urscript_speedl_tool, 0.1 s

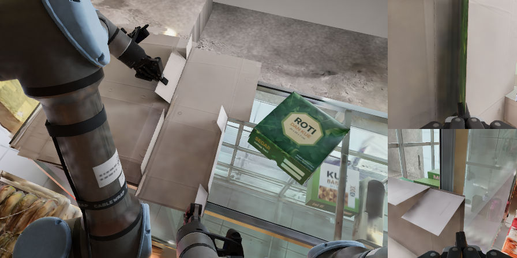R -18 756 191, -12 80 58, -22 55 -80, 1. L -102 767 649, 68 70 -19, 68 -71 -19, 2. Camera 811, 0 86 52, 100 0 0

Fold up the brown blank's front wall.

speedl(in_tool([-0.002, 0.003, -0.001, 0.00, 0.00, 0.00]), a=5) # right
rq_move(255) # right
speedl(in_tool([0.000, 0.000, 0.000, 0.00, 0.00, 0.00]), a=5) # left
rq_move(255) # left
